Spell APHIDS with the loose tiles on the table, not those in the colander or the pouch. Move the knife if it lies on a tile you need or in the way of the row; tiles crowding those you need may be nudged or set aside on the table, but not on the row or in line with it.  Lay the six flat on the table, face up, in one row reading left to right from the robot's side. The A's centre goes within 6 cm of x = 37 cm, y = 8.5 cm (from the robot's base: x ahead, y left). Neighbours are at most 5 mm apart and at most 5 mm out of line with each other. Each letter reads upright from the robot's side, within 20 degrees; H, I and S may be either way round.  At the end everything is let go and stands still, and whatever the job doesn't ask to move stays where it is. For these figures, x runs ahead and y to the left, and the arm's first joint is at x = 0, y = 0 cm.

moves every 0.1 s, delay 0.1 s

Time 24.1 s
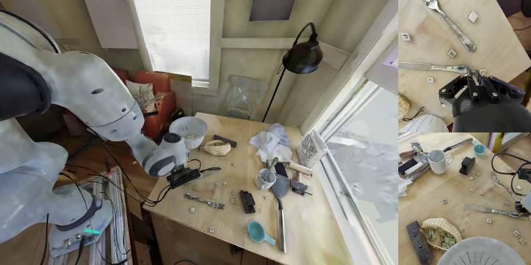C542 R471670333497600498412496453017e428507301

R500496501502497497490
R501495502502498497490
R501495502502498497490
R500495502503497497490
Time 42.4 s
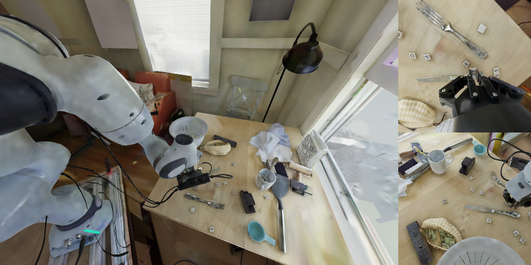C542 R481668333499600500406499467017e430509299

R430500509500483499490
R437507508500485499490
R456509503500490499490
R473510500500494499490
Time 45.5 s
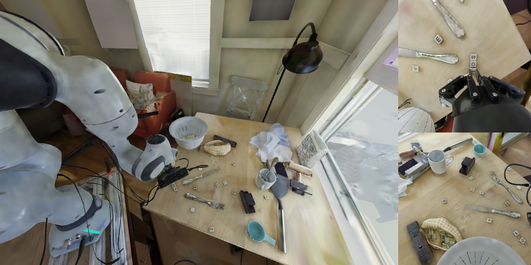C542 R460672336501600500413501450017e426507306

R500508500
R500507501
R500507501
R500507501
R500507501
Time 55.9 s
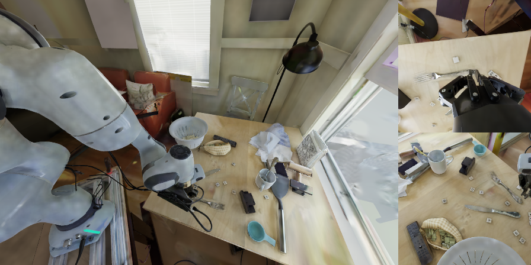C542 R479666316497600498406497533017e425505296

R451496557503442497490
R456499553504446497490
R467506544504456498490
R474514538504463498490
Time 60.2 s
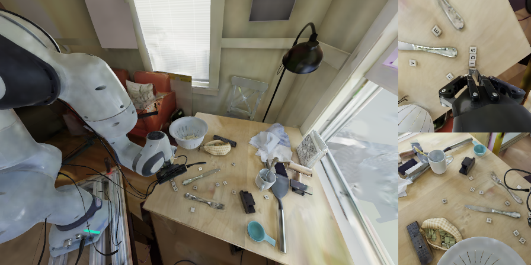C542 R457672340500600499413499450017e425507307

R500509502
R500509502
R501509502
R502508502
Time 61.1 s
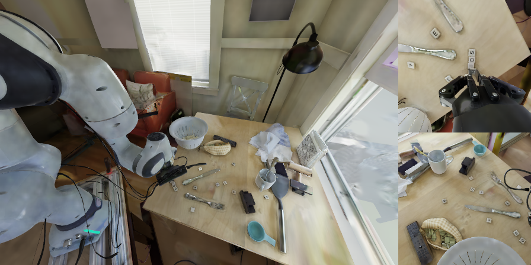C542 R457673338499600498414498449017e425507308

R501507506
R502506505
R502504504
R502503503
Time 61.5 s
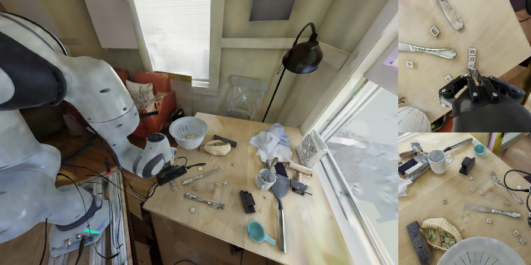C542 R456673339500600499414499449017e426508308

R502503503
R502503502
R501503502
hold
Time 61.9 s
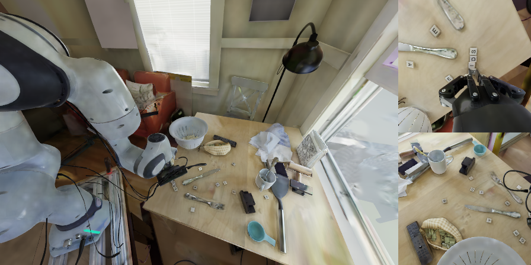C542 R457675339499600500414499449017e427509309

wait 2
R499495502
R499492503
R499492504
R498492504
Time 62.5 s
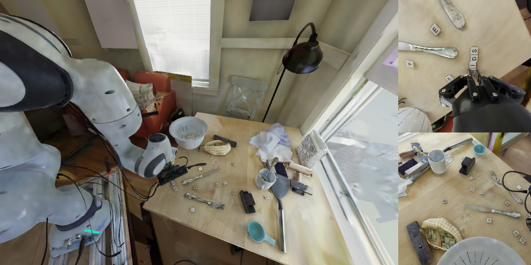C542 R457674341499600500414500449017e427509309

R498494501
R499496498
R499498496
R499499496
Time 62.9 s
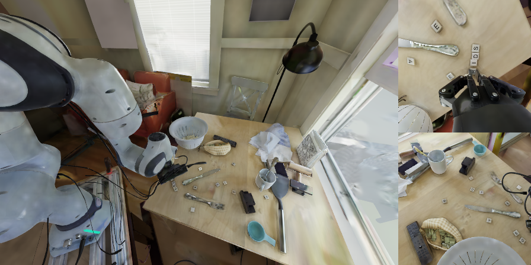C542 R457674342499600500414500449017e427509309

R500499495
R501499495
R502499494
R502499493
R502499494
R502499494
R501499494
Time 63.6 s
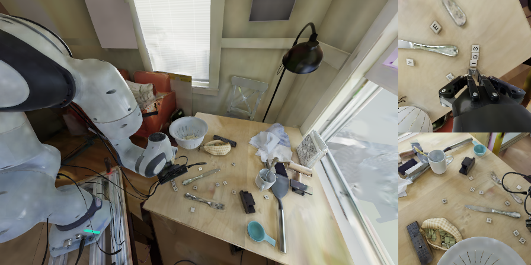C542 R457675341499600500414500450017e428509309

R501499494
R501499494
R500499495
R500499495
R500499496
R499499496
R499499497
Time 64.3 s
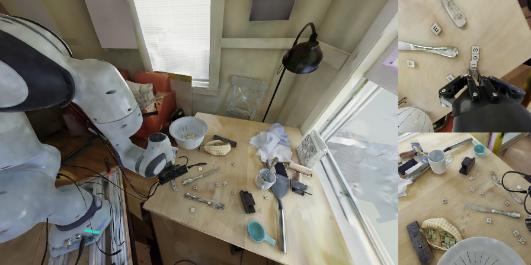C542 R458675341500600500413500450017e428509309

R499499497
R498499497
R498499498
R498498497
R498498497
R498498496
R498498495
R498498495
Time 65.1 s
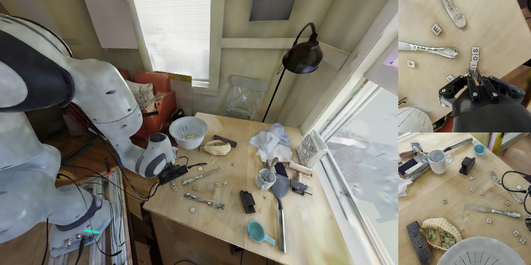C542 R458675340500600500414500449017e428509309

R498499496
R498499497
R498499497
R498499498
R498499498
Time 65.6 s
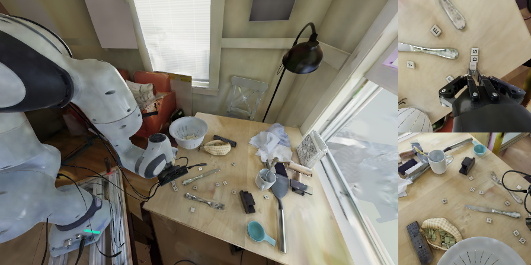C542 R457675339499600500414499450017e428509309

hold
hold
hold
hold
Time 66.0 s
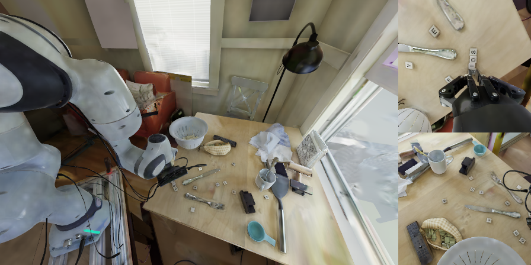C542 R457675339499600499414499450017e427509309

R501499502
R501499502
R501499502
R501499502
R501499502
R501499502
R501499502
R501499502
R501499502
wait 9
R501500501
R502500501
R502500502
R502500502
hold
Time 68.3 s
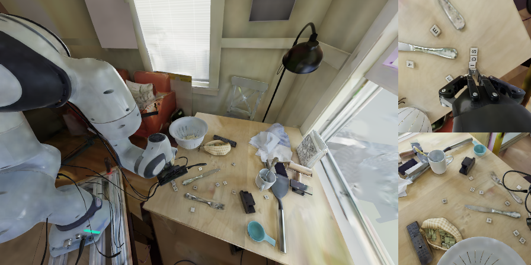C542 R457674340499600499414499449017e427509309

hold
hold
hold
R501501500501501500519
R500501499501501500519
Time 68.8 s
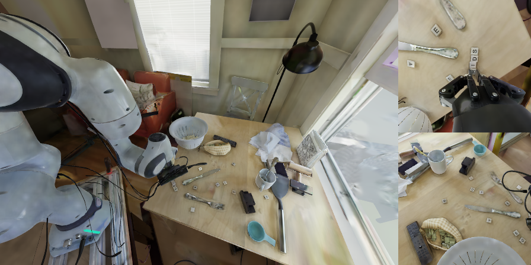C542 R457674340500600499414499449017e427509308

R501493500501501500519
R502485500501501500511
R514475498
R526466495
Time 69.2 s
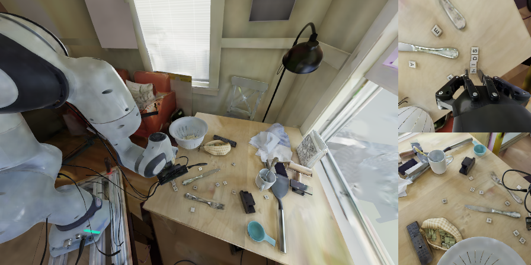C542 R458672341499600500413499451036e426507306

R545471490
R561480488
R576491487499499499500
R585499490
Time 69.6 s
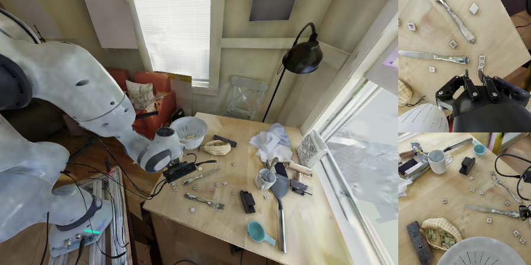C542 R474663337501600499412501452036e425505299

R592505493
R596511495501499502500
R593516497502499503500
R589519498502499503500
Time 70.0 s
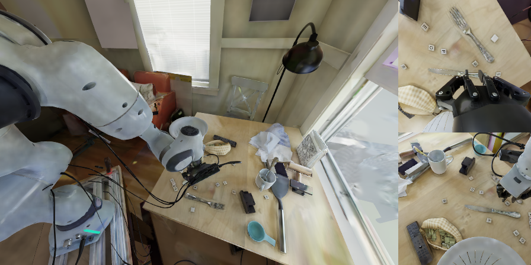C542 R498661332502600498412501453036e431509296

R575526500502499503500
R563532502502499503500
R543533504502499502500
R528533504501498502500
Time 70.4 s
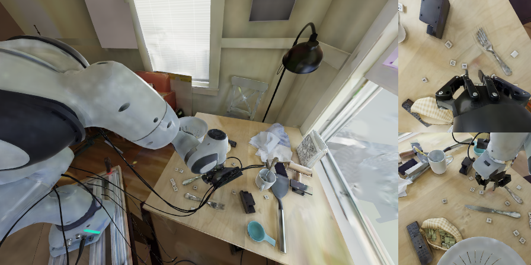C542 R521664330502600499411501454036e443518294

R515529503
R508525501
R504521499
R503518499
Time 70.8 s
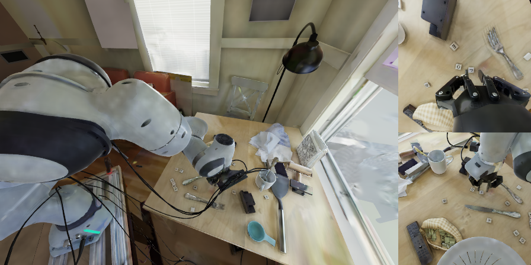C542 R524669331500600501411501454036e448523293

R503517498
R503516499
R503516498
R503516499
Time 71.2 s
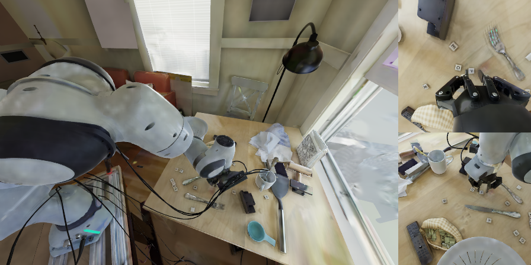C542 R524671331499600501411500454036e449525293

R503515499
R503514499
R504513499
R504513499
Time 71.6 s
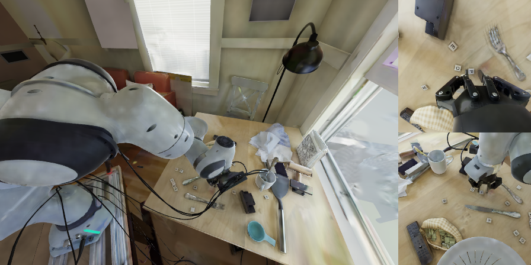C542 R524672331499600500411499454036e450526294

R504511500
R503508501
R503504501
R502501500
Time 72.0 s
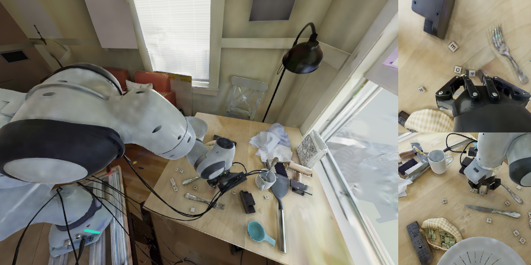C542 R524675331499600499412499452036e451527295

hold
hold
hold
hold
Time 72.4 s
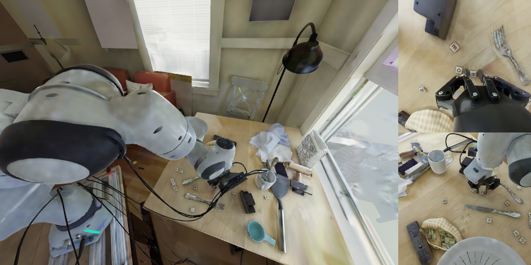C542 R525675331500600499412500452036e451528295

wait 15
R499499500501501500465
R499499500501501500465
R499498500500501500467
R498499500500500501477
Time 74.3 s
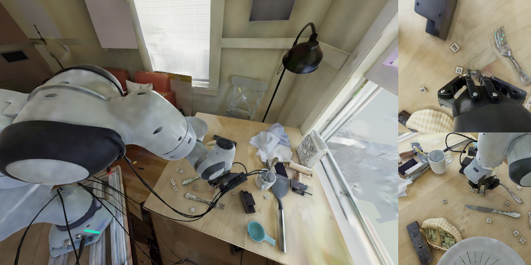C542 R525675331501600500412500452017e451528295

R497499500500500501484
R497499500500500501484
R497491500500501501484
R498483500
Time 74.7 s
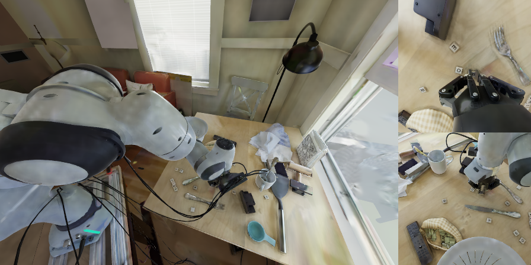C542 R525675331500600500412500452017e450527295

R495473501500507500490
R491465501500513501490
R482471502499523501490
R475479502499530502490
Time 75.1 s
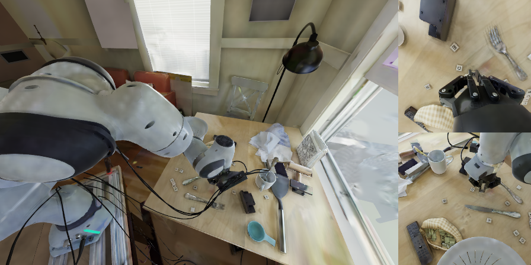C542 R524668332501600501408502461017e447523295

R467488504499540502490
R463494505499547502490
R459496506499556501490
R458496507499562499490
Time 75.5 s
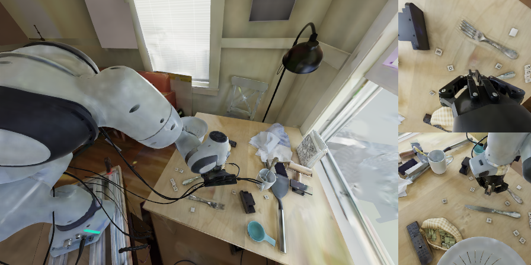C542 R513666333498600501400498503017e442518298

R455495507499568499490
R452494508499573498490
R450493508499576498490
R449492508499578498490
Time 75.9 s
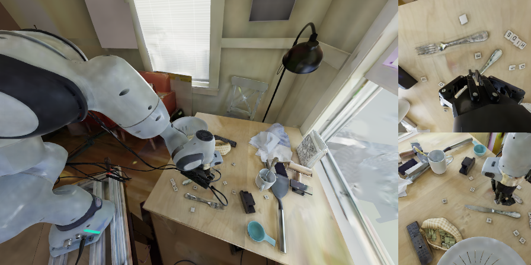C542 R501667336498600501420498560017e436513303

R449492508499579498490
R450492508499578498490
R452492508499576498490
R454492509499573498490
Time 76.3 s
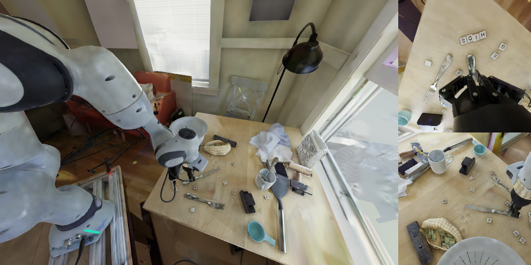C542 R482667339498600500496500600017e426508310

R459492508500568498490
R462493508500564498490
R468494507500556498490
R473495507500550498490
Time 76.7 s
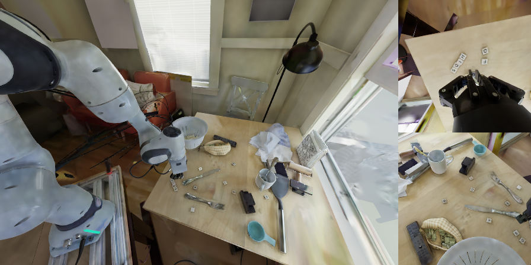C542 R468667341498600499558502581017e418505314

R480499506501540498490
R486503506501533498490
R493505505501522498490
R499506505500515499490
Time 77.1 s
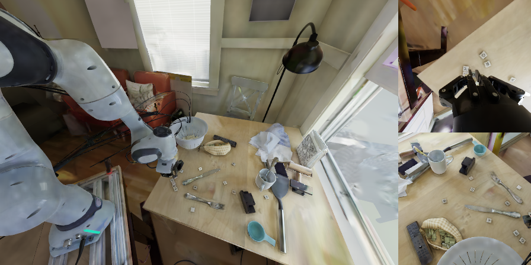C542 R461667341499600500583501556017e415504315

R502504506500508499490
R505504507500505499490
R505503507500503499490
R506503507
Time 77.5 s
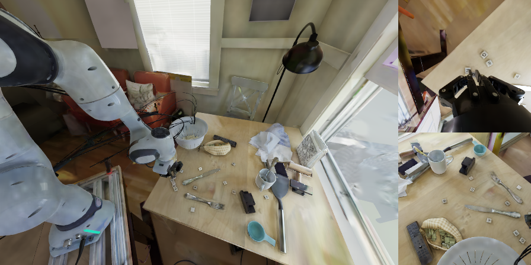C542 R461668341499600500586501551017e414505316

R506503507
R506503507
R505503507
R505503506
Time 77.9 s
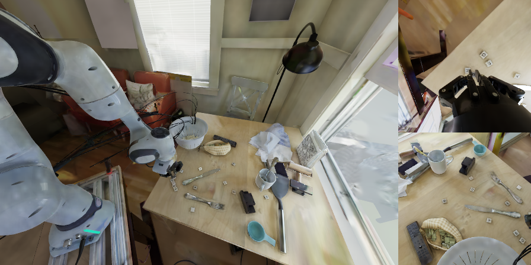C542 R461668342499600500587501550017e414505317

R505502504
R505501502
R503500500
R502500499
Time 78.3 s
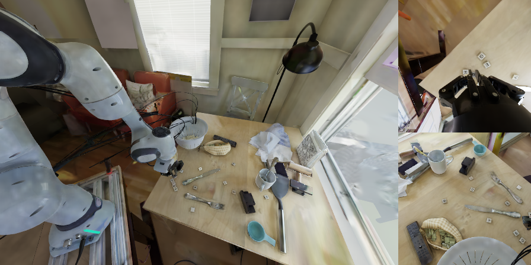C542 R462669343500600500587500550017e415506318

hold
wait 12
R493503501
R488507502
R482507504
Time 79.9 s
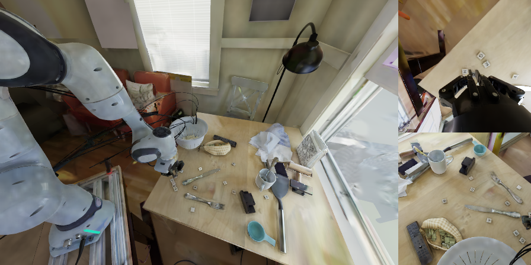C542 R462669343500600499587500549017e415506318

R479507505
R479509505
R480511505
R485512504
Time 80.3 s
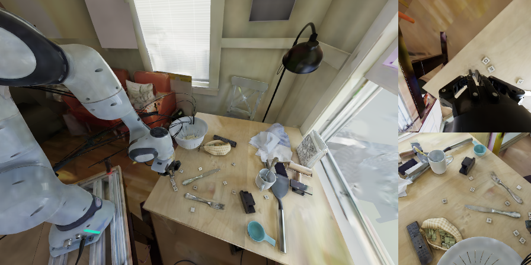C542 R456671345498600499587502550017e415506320

R492512502
R498510500
R501508498
R503507497
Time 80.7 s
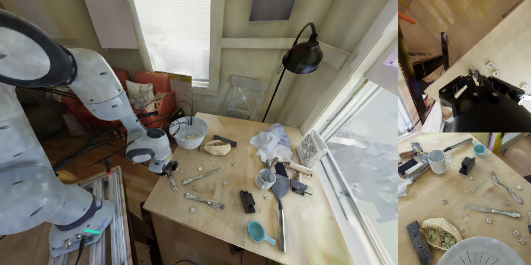C542 R453673345499600499586502551017e415507321

R504505497
R504505498
R504504498
R503504499
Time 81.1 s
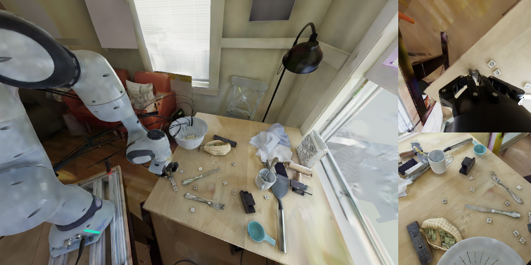C542 R454674344499600499587502549017e417508321

R503503500
R502503501
R502503501
R502503501
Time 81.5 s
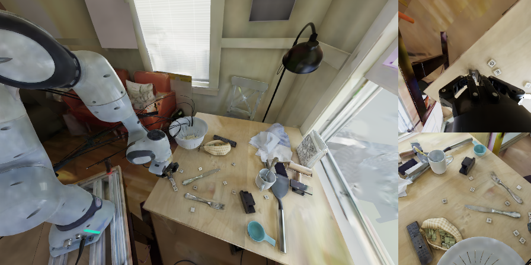C542 R454674344499600499587501549017e417508321

R502503500
R501502500
hold
hold
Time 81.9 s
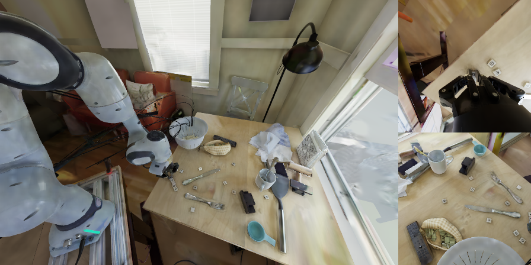C542 R454675344500600499587501550017e418509321

hold
hold
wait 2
R501499500501500500522
R501499500501500500522
